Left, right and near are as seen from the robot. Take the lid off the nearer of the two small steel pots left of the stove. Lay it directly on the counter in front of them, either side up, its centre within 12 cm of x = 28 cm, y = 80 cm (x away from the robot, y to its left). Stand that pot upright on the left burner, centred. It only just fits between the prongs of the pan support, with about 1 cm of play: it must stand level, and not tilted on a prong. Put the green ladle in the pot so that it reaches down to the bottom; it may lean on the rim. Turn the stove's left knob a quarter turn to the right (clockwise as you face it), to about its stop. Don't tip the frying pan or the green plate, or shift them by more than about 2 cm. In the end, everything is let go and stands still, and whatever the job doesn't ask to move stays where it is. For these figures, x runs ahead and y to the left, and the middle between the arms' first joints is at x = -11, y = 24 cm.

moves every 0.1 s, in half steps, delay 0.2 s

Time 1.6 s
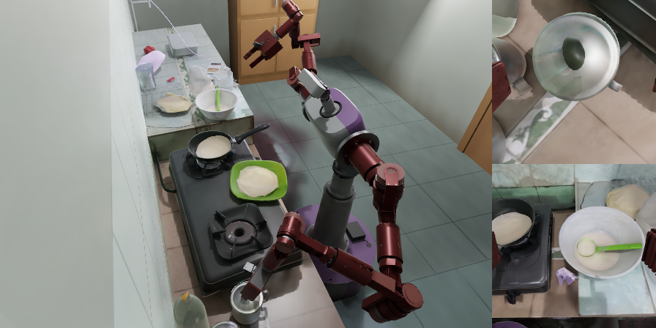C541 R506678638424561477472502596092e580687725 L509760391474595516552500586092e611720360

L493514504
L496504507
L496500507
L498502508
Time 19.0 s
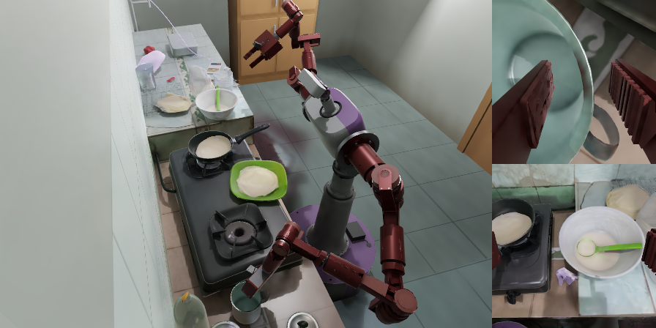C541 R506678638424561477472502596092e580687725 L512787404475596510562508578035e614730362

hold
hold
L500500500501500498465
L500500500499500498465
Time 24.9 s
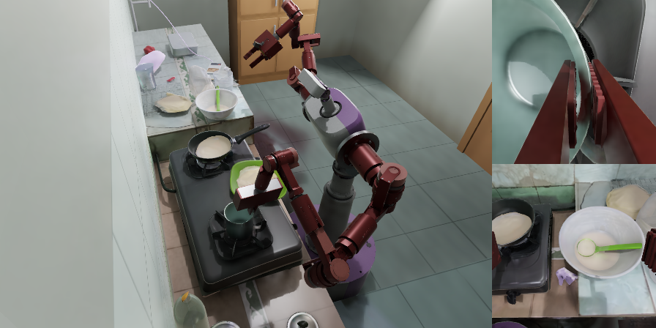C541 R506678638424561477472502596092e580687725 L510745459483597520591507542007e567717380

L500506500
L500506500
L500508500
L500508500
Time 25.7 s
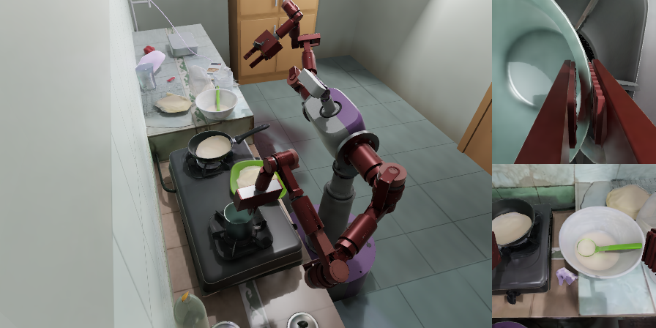C541 R506678638424561477472502596092e580687725 L509746459482596520591508542007e567719380

L500502500500500500528
L500502500500500500528
L500502500500500500513
hold
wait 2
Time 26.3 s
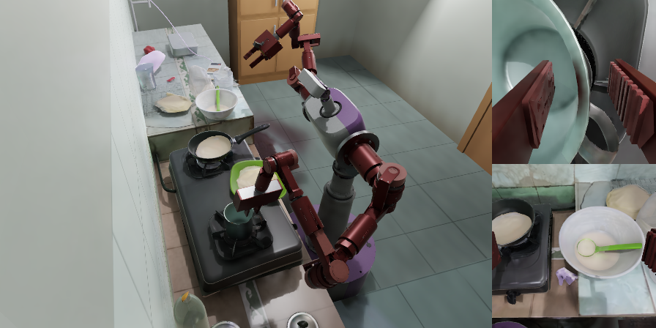C541 R506678638424561477472502596092e580685725 L510747459483596520591508541034e567718380

R488506505501506496500 L500482500
R477512508503512490500 L500466500
R454526518503526480500 L491440494501496502500
R435536526505536472500e498396468 L483422487501492504500
R430544529504542470500e485384456 L460436470501480511500
R432548527502544469500 L440458455503468518500
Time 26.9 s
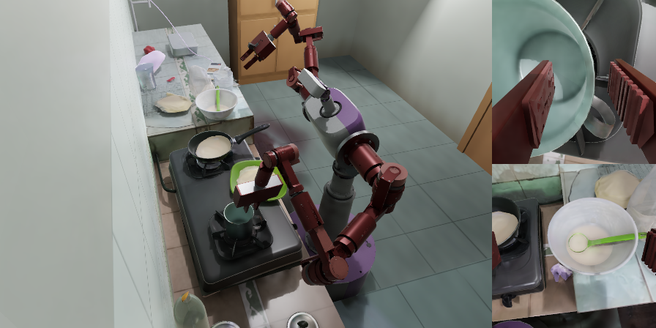C541 R497683642430571491490503599092e582672721 L508736457481596520589509544034e566714380

R436550528500546471500 L432472444505466520500
R438552529497548474500 L431476440504468522500
R445552528496548476500 L431486435504468524500
R449552526496548478500 L430494431504470524500
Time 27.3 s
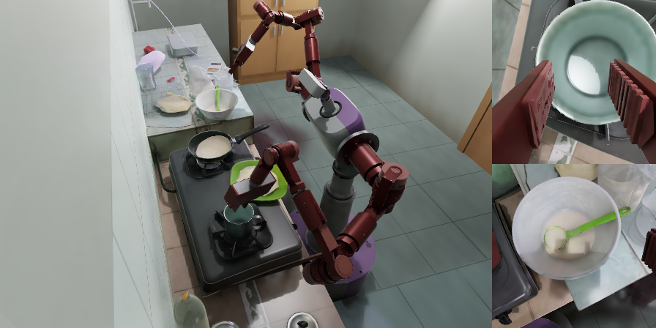C541 R483693648447584512526503597092e576651710 L494728447463591516575519564034e569712377

R454554525495550482500 L435506426508472525500
R458554524494552484500 L438516423509474527500
R465554523493552488500 L449528422511480530500
R469556523492552490500 L459536422512482532500
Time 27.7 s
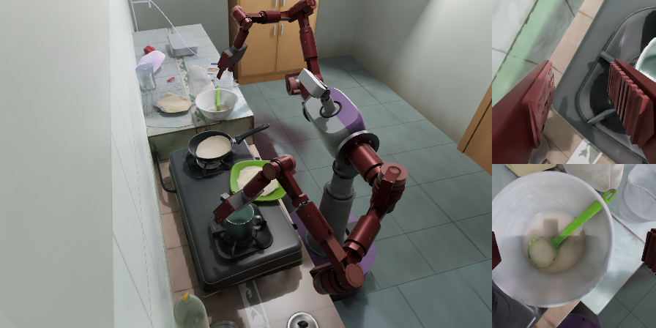C541 R473703654466591524561501579092e564639699 L480728432443582510555528579034e579718372

R475556522494552492500 L477546425514484531500
R479554523494552492500 L488550428516488531500
R484552521495550495500 L504552433518492532500
R486552519497550497500 L517554438521494531500
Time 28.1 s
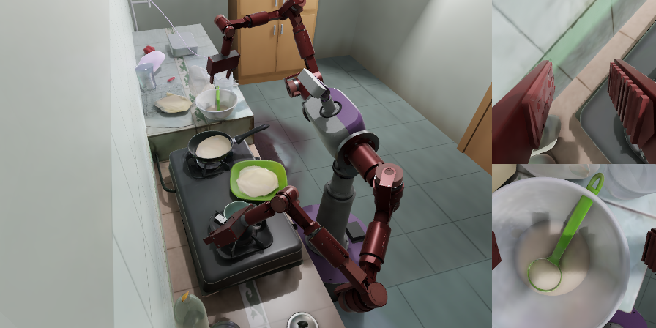C541 R468715659483594529587501549092e553634691 L473736417424564511538531587034e600730366

R491544516499540498500 L531554446521496529500e647536495
R494536513501532498500 L540552451523496529500e643522502
R498524508501522498500 L551550458526496528500
R499514504501514498500 L558548464524498525500
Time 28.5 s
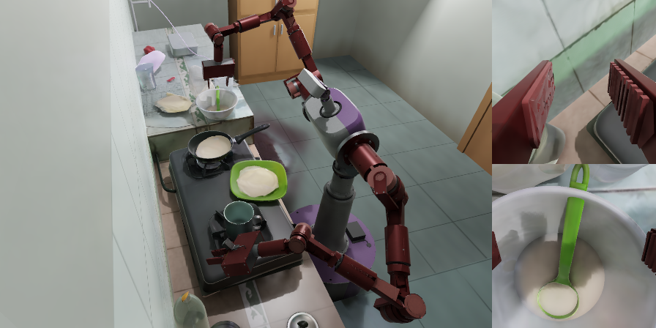C541 R466724662494595532598500519092e545634687 L478745405410541517528524593034e629738364

R499506502500506500500 L566546470524498525500
L571544476524498525500
L564540484522498518500
L555530488519498514500
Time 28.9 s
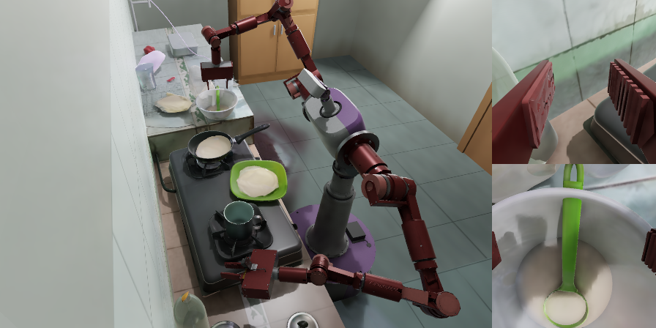C541 R466726663496595532599499513092e542634686 L490751399404517521524512596034e653740369

L537516494512498509500
L524514496507498506500
L511506499
L504504501
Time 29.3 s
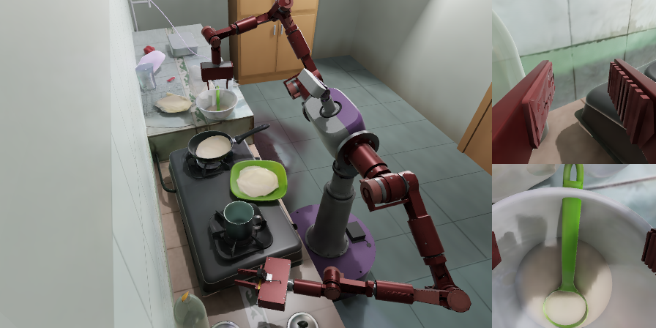C541 R466726663496595532599499513092e542634686 L499755398403507521522505598034e664745375

hold
hold
R498506499492502500460
R498514499486504498460
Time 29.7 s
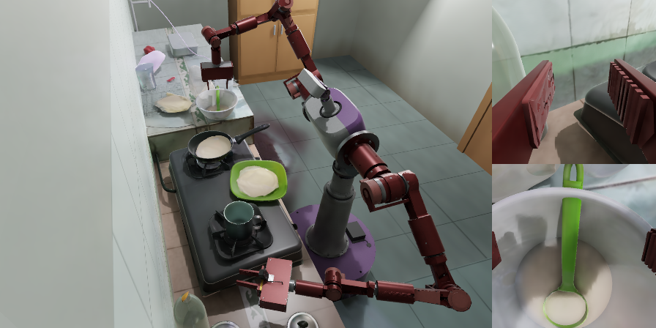C541 R466726663496595532599499513092e542635687 L499755397402507521521504598034e665746376

R498518501482504497463
R500518500480504497477
R500518500482504499491
R498518499484504500500
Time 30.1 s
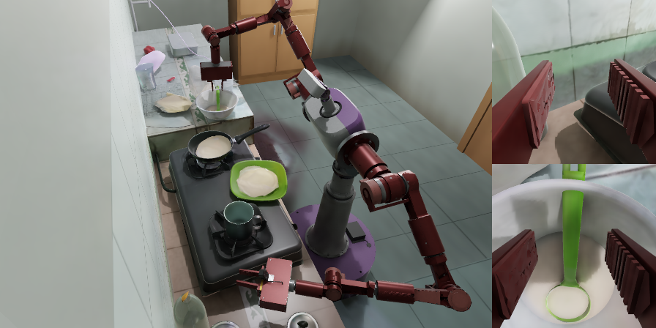C541 R465729662499598521599499511037e543638691 L499755397402507521521504598034e665746376

R498518501486504498500
R499520502488504499500
R500520500492502500500
R500518500
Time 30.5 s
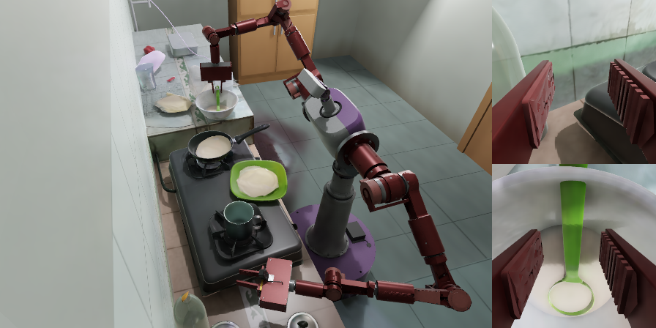C541 R465733663499599510600500508036e544643697 L499755397402507521521504598034e665746376

R500518500
R500518500
R500518500
R500518500
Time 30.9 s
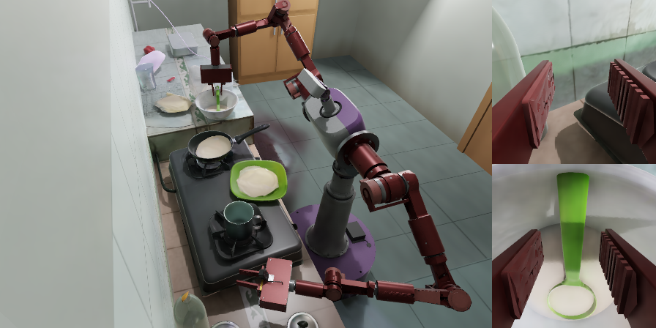C541 R465736662499600508600500508035e543645698 L499755397402507521521504598034e665746376

R500518500
R500518500
R500518500
R500516500
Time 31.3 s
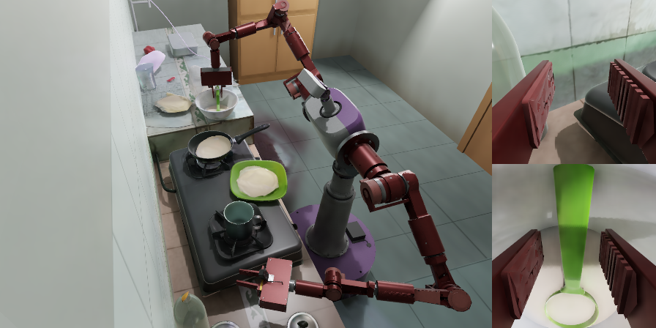C541 R465740662499600508600500508036e543645699 L499755397402507521521504598034e665746376

R500508500
hold
hold
hold
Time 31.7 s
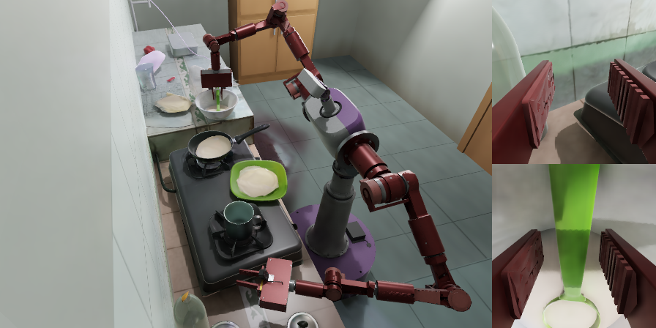C541 R465742662499600508600500508035e542646699 L499755397402507521521504598034e665746376

R500500500498500499471
R500500500498500499471
R500500500500500500491
R500500500500500500492
R500500500500500500492
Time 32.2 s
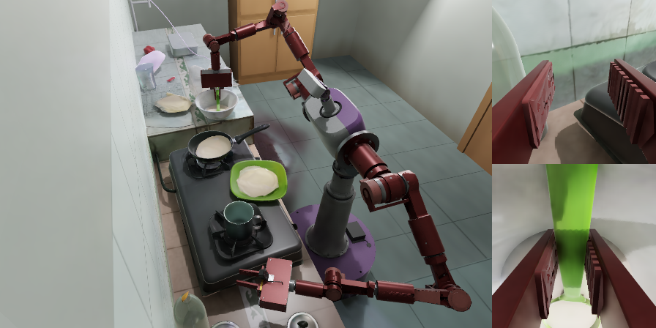C541 R465742662499600508600500508015e542646699 L499755397402507521521504598034e665746376

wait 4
R500494500
R500488500
R500484500
R500482500
R500484500
R500486500
R500492500
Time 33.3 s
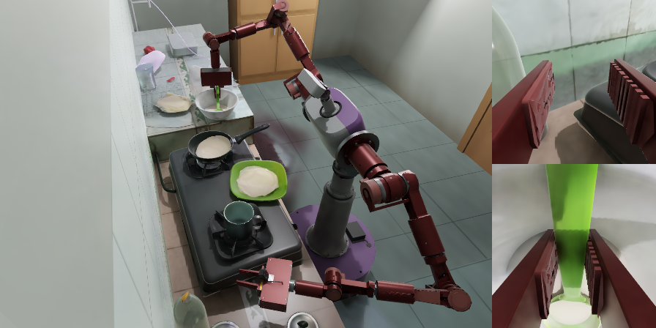C541 R465739663500600508600500507015e543646699 L499755397402507521521504598034e665746376

hold
hold
hold
R501484498500496500490
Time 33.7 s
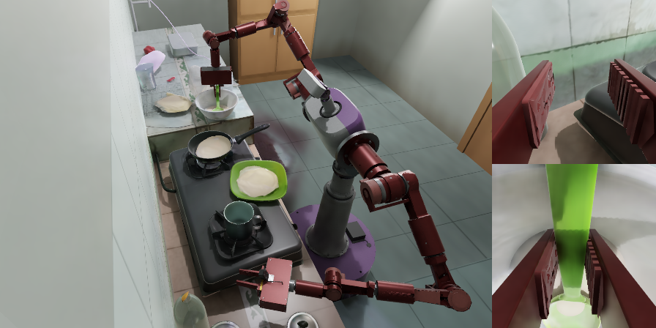C541 R465738663500600508600500507015e544645699 L499755397402507521521504598034e665746376

R501468496502494501490
R502434492504488501490
R503408490506480500490
R501398482506478502490
R501398473507476504490
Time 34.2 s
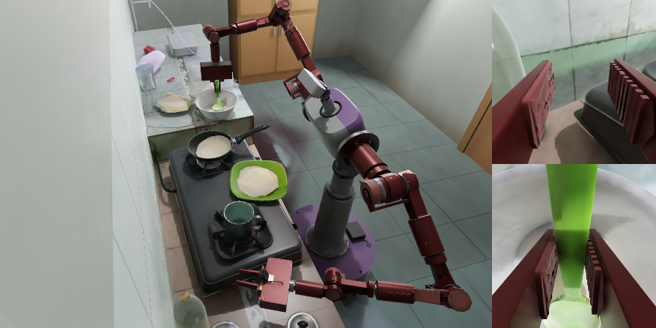C541 R465725662499599511598499517015e545642696 L499755397402507521521504598034e665746376

R502414453507472504490
R503430435507468506490
R504452408508462508490
R505468389508460510490
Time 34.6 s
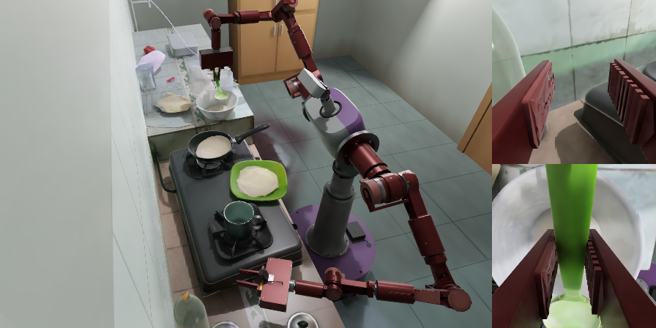C541 R465707652493599514593501538015e547635689 L499755397402507521521504598034e665746376

R506478379508458510490
R507482375509456511490
R507482375509456511490
R505482375508456510490
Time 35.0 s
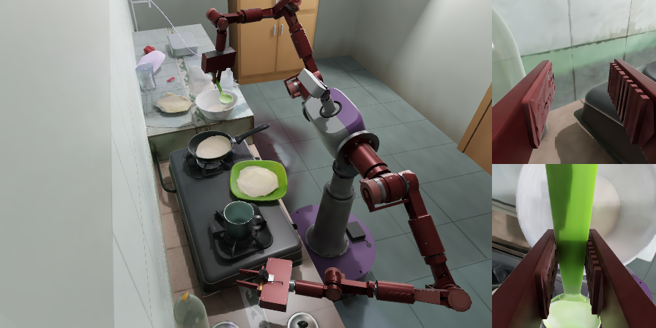C541 R467701627481597516576504565015e545629679 L499755397402507521521504598034e665746376

R508484374508456510490
R508486374508456510490
R510486374508456510490
R510488374505456512490
